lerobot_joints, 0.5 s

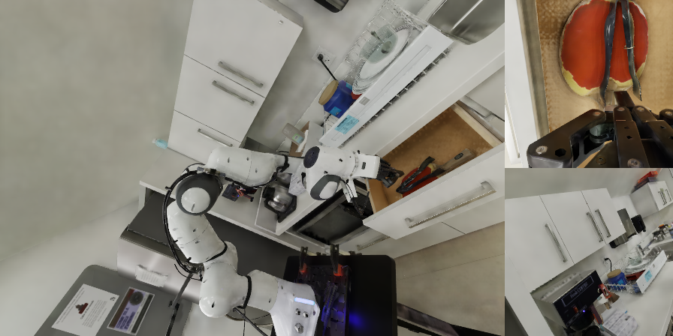R joints -49 39 13 -129 17 184 16, 464 -332 -24, 28 -5 -96, 93 26 26, 2. Camera -19 -764 544, 50 85 -16, 30 -34 -89
{"j1.pos": -49.1, "j2.pos": 38.9, "j3.pos": 13.2, "j4.pos": -129.5, "j5.pos": 17.2, "j6.pos": 183.5, "j7.pos": 16.2, "grip.pos": 2}

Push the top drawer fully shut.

{"j1.pos": -86.3, "j2.pos": 38.1, "j3.pos": 30.4, "j4.pos": -128.0, "j5.pos": 17.0, "j6.pos": 160.7, "j7.pos": -2.4, "grip.pos": 0}
